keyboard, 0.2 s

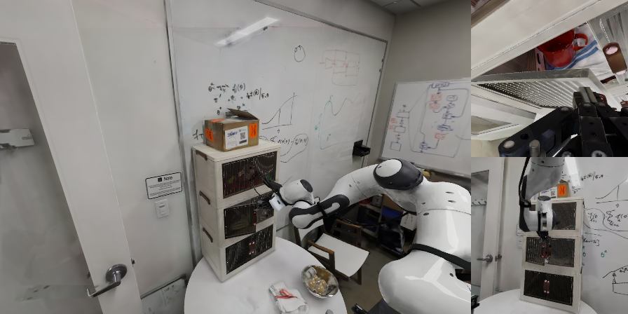R 105 610 924, -65 63 43, 76 52 39, 0. Camera 1105, -1 31 95, 100 2 0

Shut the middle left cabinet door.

> d3 w16 i1 e1 j1
